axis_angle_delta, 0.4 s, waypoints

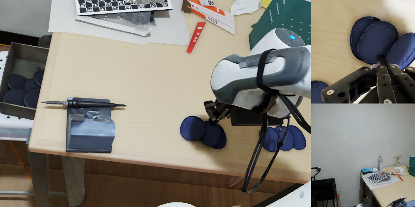R 373 -350 45, 0 7 -100, 16 98 7, 0. Camera 39 193 867, 42 -40 -82, -34 -90 26

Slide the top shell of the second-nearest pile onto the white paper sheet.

position: -0.6 0.0 -1.2; rotation: 0.22 -0.42 -0.88 1.4
